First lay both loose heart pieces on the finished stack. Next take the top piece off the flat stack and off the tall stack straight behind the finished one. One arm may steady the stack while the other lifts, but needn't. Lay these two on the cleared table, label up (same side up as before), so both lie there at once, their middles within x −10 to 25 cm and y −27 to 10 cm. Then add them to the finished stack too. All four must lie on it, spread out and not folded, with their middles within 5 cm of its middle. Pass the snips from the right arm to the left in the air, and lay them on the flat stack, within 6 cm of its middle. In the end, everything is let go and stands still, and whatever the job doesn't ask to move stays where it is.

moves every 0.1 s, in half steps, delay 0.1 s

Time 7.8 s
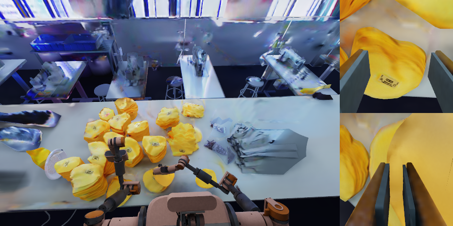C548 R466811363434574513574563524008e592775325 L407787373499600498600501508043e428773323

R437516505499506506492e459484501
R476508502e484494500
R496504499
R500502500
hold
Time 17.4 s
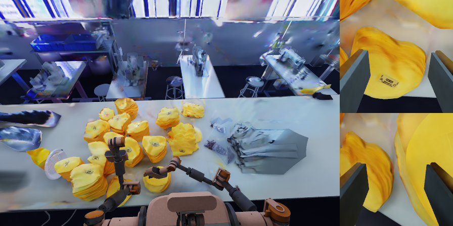C548 R455813358434574508574567497042e583769329 L407787373499600498600501508043e428773323

R500480498e490510484
R498480500e489512480
R498474499
R500474500
R500486500
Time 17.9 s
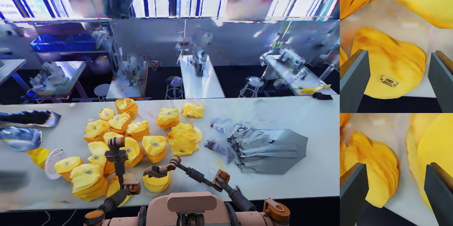C548 R455808358433574508574567496042e581770327 L407787373499600498600501508043e428773323

R500494500
hold
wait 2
R507500504502498500500e505500503
R531500517507494494500e519498512
R562498535514488489500e536496522
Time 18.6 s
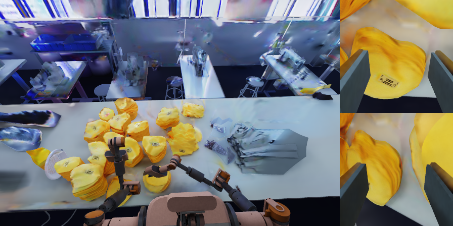C548 R456806358434575508575566498042e583769329 L407787373499600498600501508043e428773323

R594494552519482483500e555494532
R622490564524476480500e573490538
R647484572527472475500e588486543
R667476571528470473500e596480543
R683466570529466468500e606474541
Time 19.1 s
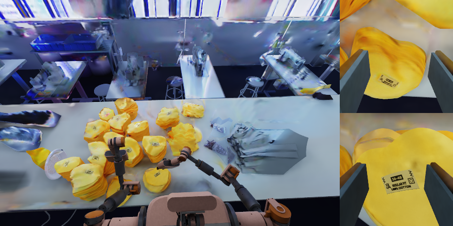C548 R485804372447584512583549529042e599766337 L407787373499600498600501508043e428773323

R696460563529464464500e611468535
R704452554529462464500e616462530
R703448542524464463500e614460522
R703442532522466462500e610458515
R687442519520468462500e600458507
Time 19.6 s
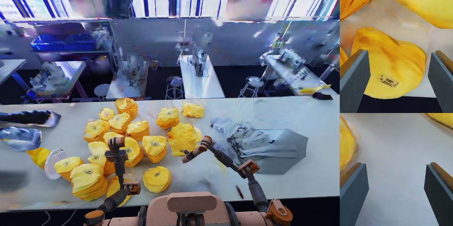C548 R536793385471594519575510566042e627758344 L407787373499600498600501508043e428773323

R671446509514470466500e591460501
R648452502511474469500e579464496
R623458498508482473500e564470493
R591468495506486480500e548478493
R552482496504492489500e529488493
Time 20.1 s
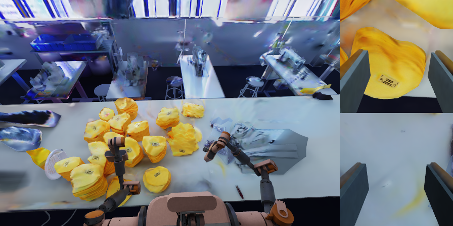C548 R575781386493596525555482582042e647749345 L407787373499600498600501508043e428773323

R520492499e514496497
R504498501
hold
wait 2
L500500502e496500499
L501496506502500501500e483504498
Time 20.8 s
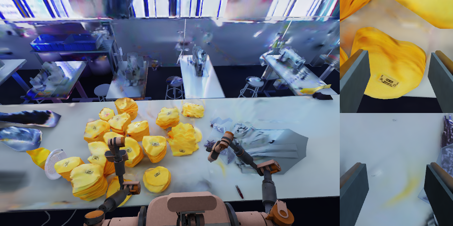C548 R580780386496596527552479583042e650748344 L407787373499600498600501508043e427773323

L502492510507500503500e468506495
L505490513509500504500e453508493
L511492510509502504500e440508490
L518494500505506505500e431508488
L524500488501508504500e423504485
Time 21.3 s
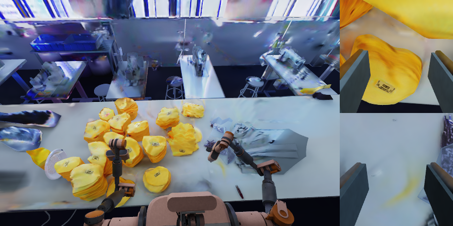C548 R580780386496596527552479583042e650748344 L410785375497600505600503509043e417774322

L529508475497510505500e420502482
L529516456493510506500e419500478
L529524440489510505500e421498478
L524530427483512506500e425494477
L516532418479510507500e431492477
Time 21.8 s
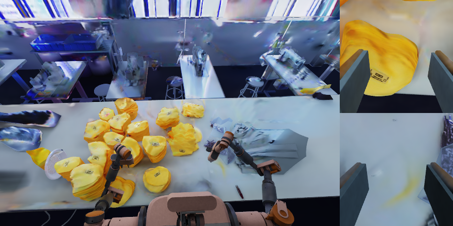C548 R580780386496596527552479583042e650748344 L417788365494600499600506503043e398775317

L509528418480508509500e440490479
L502524423481508509500e449490483
L500518440485506506500e464492486
L498510464491502504500e477496491
L499504486e491498496
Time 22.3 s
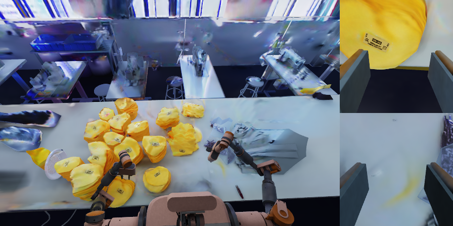C548 R580780386496596527552479583042e650748344 L419794348488598485599512497043e385772313

L499502496
hold
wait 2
L508514498499498502500e498500499
L522552497494490510500e498500500
L531598493490480519500e496500501
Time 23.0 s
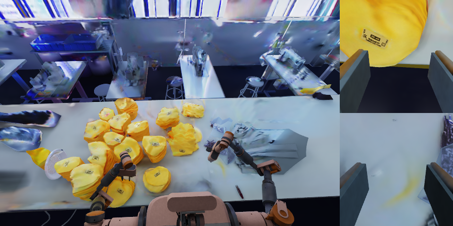C548 R580780386496596527552479583042e650748344 L421797346486597483599514498043e384772313

L530630480490476527500e496500501
L517642469493480530500e496500499
L501630463497486530500e498500499
L493586471499492521500e498500499
L495534487498498509500e500500500
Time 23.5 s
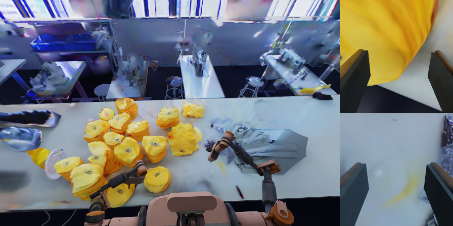C548 R580780386496596527552479583042e650748344 L426828340469591474592536515043e383772313

L498508499
hold
hold
hold
L500498500500500500460
L500500500500500500460
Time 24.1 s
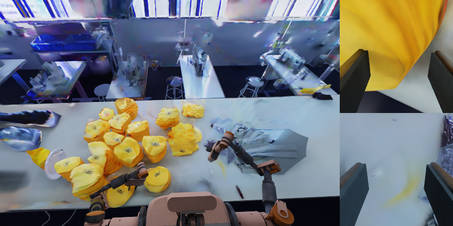C548 R580780386496596527552479583042e650748344 L425831339466590473591538515033e383772313

L500500500500500500478
L500500500500500500488
L500500500500500500488
L500500500500500500488
hold
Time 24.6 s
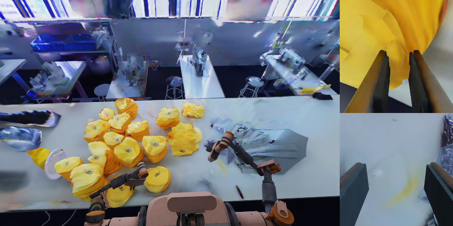C548 R580780386496596527552479583042e650748344 L425831339467590473591538515013e383772313

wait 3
L506492501500500498490e499498504
L522474507498502492490e504490518
L542448513494504485490e510480535
L559420517491508481490e518470549
L570400516491512478490e523460560
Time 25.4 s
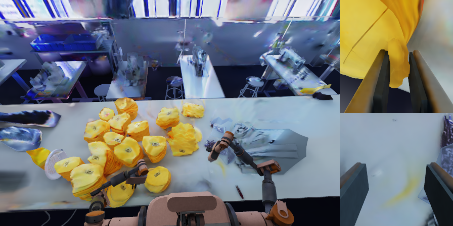C548 R580780386496596527552479583042e650748344 L431823341472592471594532512013e385769318

L575382513490516474490e526450568
L569372504490522476490e526442568
L561366498491526478490e528436567
L549368490493528479490e529434561
L536380487494528485490e525438554
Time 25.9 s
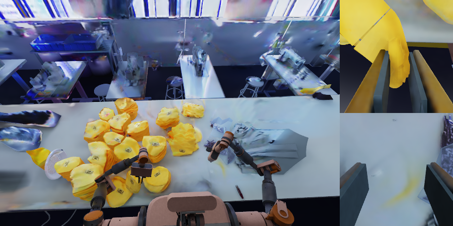C548 R580780386496596527552479583042e650748344 L448792341486593465599512492013e391756334

L525400484495524489490e523444544
L517424486498520492490e516456531
L508456490499512496490e510474518
L503482495e504490507
L500496500
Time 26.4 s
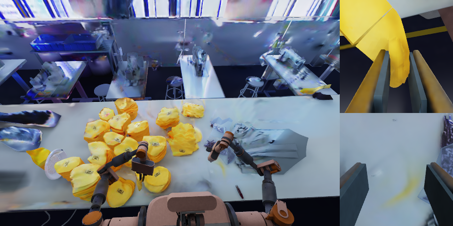C548 R580780386496596527552479583042e650748344 L453773338487592464597504475013e396744343

hold
hold
hold
hold
hold
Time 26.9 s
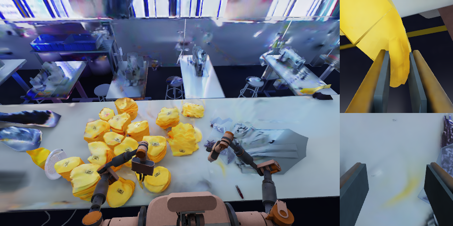C548 R580780386496596527552479583042e650748344 L453773338487592464597504475013e396744343

hold
hold
hold
hold
L524502505500498498490e514500505
